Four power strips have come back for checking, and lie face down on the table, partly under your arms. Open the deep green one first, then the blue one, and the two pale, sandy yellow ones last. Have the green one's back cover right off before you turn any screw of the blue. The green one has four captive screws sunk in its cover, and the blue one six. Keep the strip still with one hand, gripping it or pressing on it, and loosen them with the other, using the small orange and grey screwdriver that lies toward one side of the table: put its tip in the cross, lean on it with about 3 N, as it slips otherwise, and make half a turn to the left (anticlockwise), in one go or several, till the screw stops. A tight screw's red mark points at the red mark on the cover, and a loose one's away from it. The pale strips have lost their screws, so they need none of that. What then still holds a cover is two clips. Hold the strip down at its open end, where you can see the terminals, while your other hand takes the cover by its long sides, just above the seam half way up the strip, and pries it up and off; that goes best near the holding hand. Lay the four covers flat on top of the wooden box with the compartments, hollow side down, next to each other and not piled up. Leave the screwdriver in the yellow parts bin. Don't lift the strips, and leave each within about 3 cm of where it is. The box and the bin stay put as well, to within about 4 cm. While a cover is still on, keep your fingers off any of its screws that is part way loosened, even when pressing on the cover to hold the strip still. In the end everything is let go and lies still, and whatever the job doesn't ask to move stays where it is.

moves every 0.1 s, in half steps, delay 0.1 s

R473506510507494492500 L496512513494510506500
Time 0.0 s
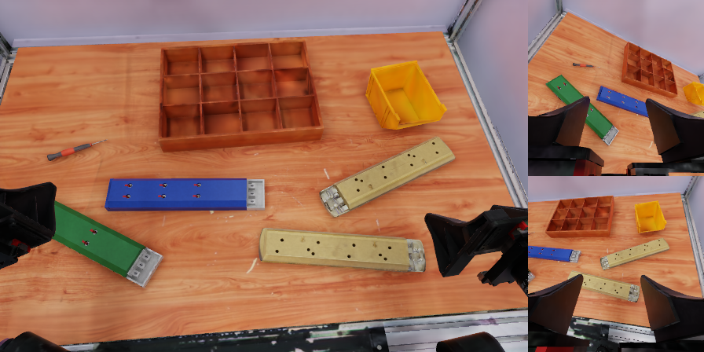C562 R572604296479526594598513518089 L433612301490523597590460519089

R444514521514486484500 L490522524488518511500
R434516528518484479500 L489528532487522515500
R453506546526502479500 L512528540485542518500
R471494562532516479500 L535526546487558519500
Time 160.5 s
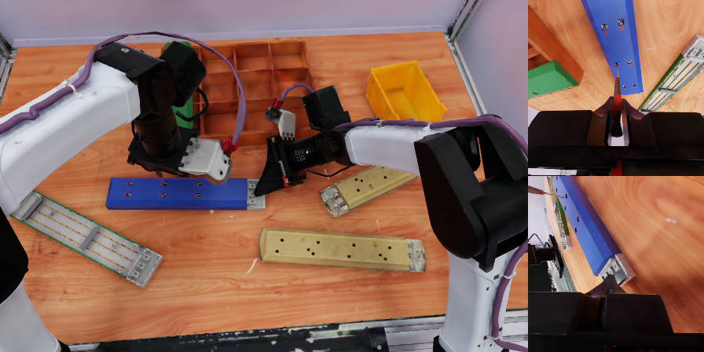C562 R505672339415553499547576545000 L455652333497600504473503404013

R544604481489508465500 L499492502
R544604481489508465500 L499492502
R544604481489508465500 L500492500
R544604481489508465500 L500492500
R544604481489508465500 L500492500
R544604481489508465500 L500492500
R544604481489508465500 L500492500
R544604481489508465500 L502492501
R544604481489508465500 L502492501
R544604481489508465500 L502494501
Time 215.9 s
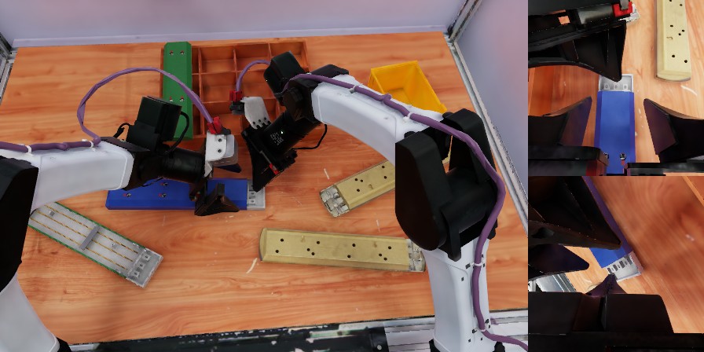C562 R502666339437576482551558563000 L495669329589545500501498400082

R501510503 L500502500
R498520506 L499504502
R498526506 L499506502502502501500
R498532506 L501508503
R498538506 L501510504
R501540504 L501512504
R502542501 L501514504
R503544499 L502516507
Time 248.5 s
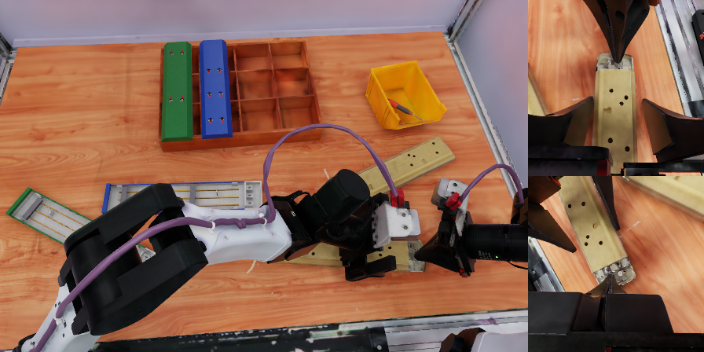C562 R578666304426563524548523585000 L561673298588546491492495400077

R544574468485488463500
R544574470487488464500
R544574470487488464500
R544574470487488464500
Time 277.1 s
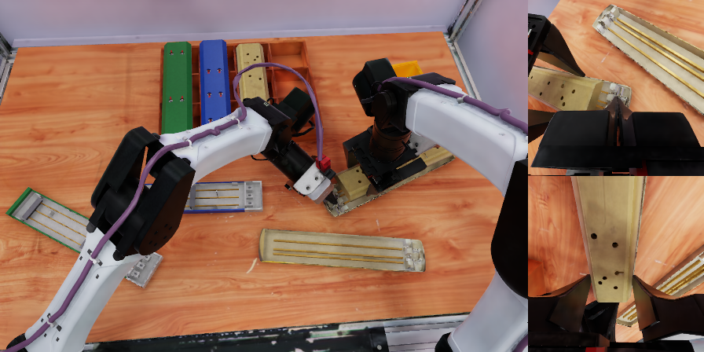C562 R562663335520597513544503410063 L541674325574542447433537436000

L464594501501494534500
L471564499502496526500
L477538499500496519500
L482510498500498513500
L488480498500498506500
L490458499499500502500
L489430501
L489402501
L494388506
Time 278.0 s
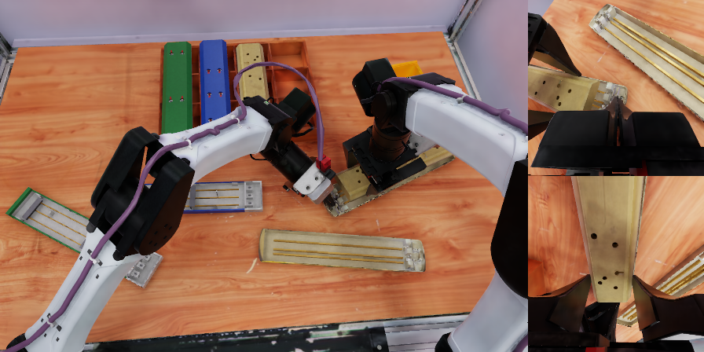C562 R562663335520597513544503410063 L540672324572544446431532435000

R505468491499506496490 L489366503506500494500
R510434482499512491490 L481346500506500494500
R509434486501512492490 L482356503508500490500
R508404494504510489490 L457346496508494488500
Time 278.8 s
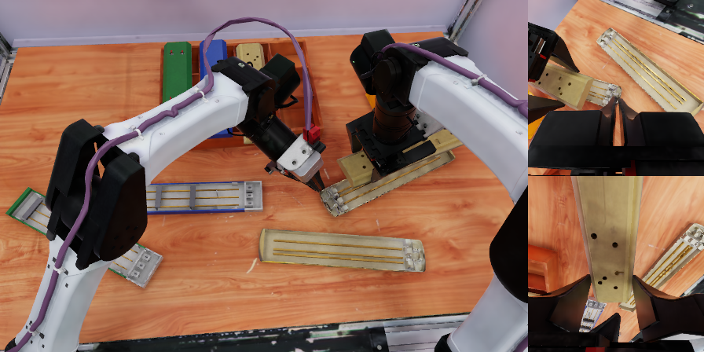C562 R561646335526596512540501408063 L527650321574545450435529430039

R486436516504464489490 L427444473494458500537
R477458532503452491490 L434434490501450498533
R473492537499444491490 L445426507506446494521
R472508541497440491490 L447434508506444496500
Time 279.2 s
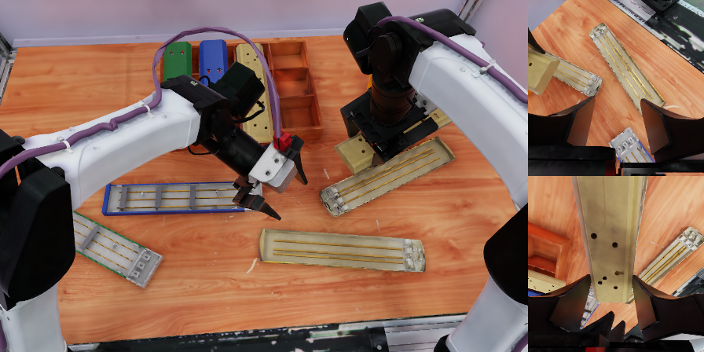C562 R557639339526595519554502416063 L515649314579547461448520417074

R468508546500438494490 L445442507503444497500
R463500555505438497490 L445448507501444498500
R458494562508436501490 L441450506501444498500
R453496564508436503490 L440450503499444497500
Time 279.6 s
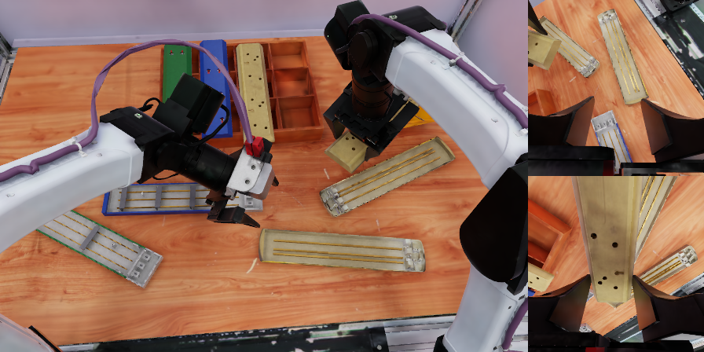C562 R553642346524595522575496434063 L504646311584550480469515406074

R449498563507436504490 L436452502500444500500
R445498564506434506490 L435454499500442500500
R443498563506434506490 L456458506503458497500
R441496563508434509490 L477464511504472495500
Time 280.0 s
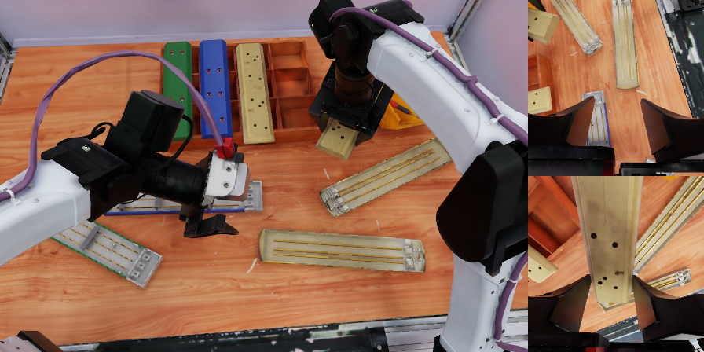C562 R546643355517595527592495460063 L494643307584554500494511401074

R441496563508434509490 L496470518506484494500
R440496560508434509490 L501476515506490494500
R439500564508432509490 L504474514509494492500
R439506562505432510490 L504474512509496492500
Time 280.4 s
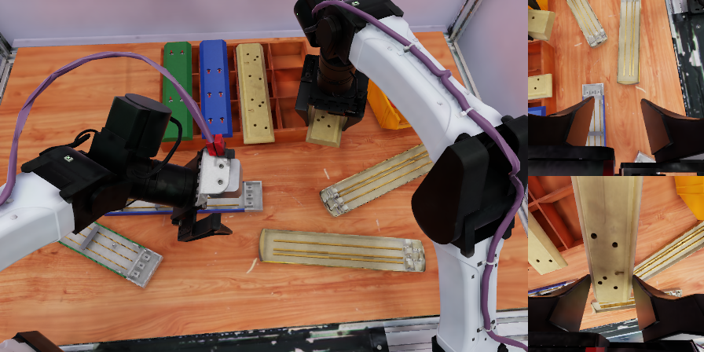C562 R538645364507595531599497487063 L494643308584554504498510401074

R451524553501446509490 L503476509509498492500
R464534539497460508490 L502478507506498494500
R477538526496474507490 L501484504506500496500
R481524519497482508490 L500492500
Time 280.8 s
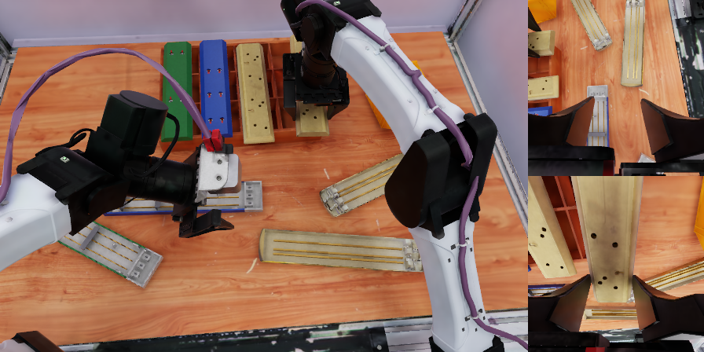C562 R534652370502596529600497503063 L494640310585552507500513401074

R483514520501486509490
R486506516503490509490
R488504517503492509490
R488506517503494509490
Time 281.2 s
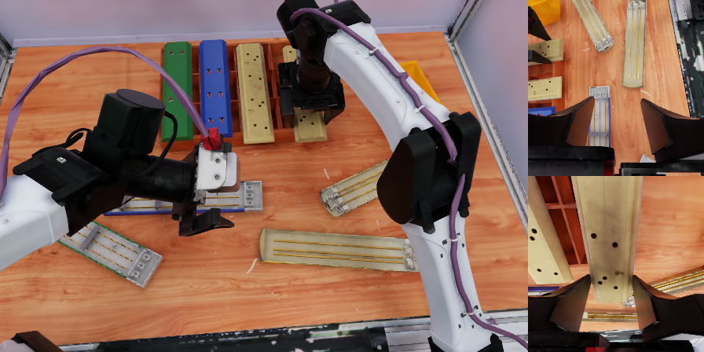C562 R533655370502596527600496507063 L494640310586551507500514401074

R488510517505494510490
R488514517505496510490
R487510519505496510490
R487502521506496513490
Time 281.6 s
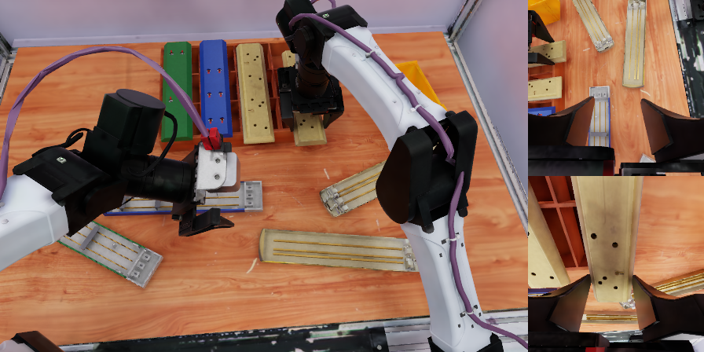C562 R533658370502597526600496507063 L494640310586551507500514401074

R488502517506496513490
R488502517507496511490
R490500518507496511490
R491492514505496510490
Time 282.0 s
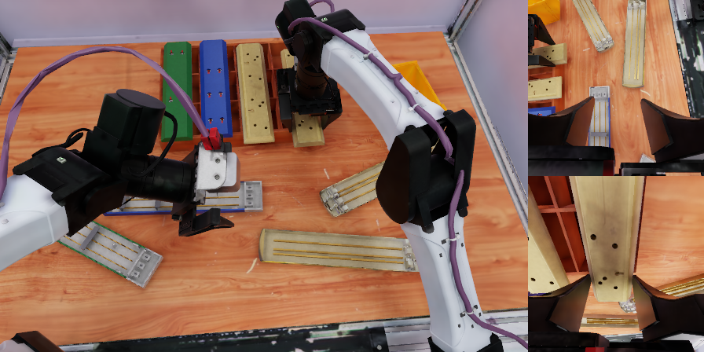C562 R533660371502596526600496507063 L494640310586551507500514401074

R492488512505496510490
R492488512505496510490
R492488512505496510490
R492488510505496510490
R493488508504496508490
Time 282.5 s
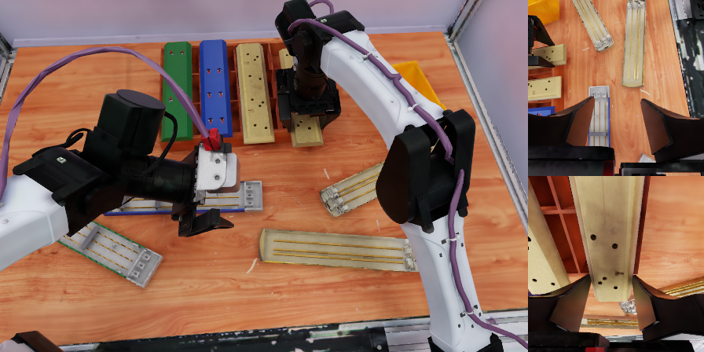C562 R531661371499596527600499508063 L494640309585552507499514401074

R494486506504496506490
R498486506
R500486506
R503486505
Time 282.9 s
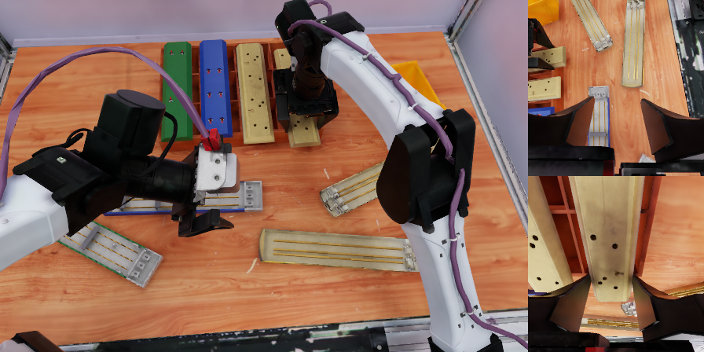C562 R530661371497596527599501510063 L494640309586551506499513401074

R503486505
R503488505
R503492503
R503496503
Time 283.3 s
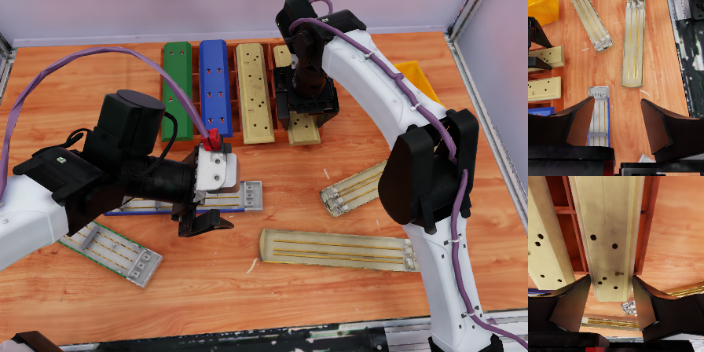C562 R530659371496596528599501510063 L494640309586551506499513401074

R503500503
R504502501
R504502501
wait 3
R502506501496502499490
R502512501494504498490
R502516501494504498490
R503528499491504497490
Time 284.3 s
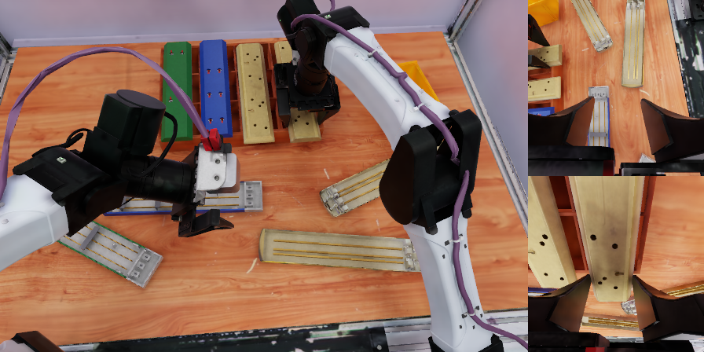C562 R530656373495595531599502510063 L494640309586551506499513401074

R503540491487504496515
R503540491487502496515
R504538489487502496515
R504538489487502496500
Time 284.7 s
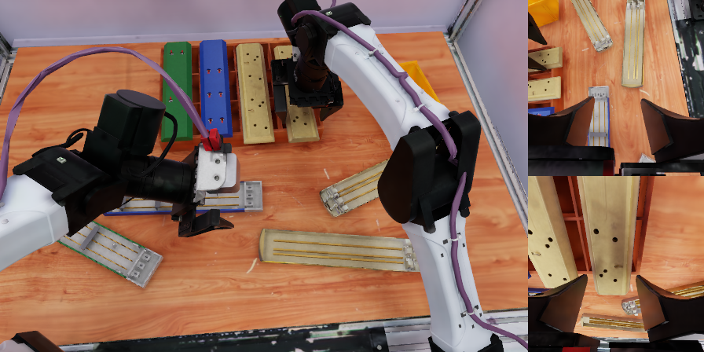C562 R530656374495595531600502510077 L494640309586551506499513401074

R504540487487502496500
R505542485487502496500
R505532485489502496500
R504492482501502498500
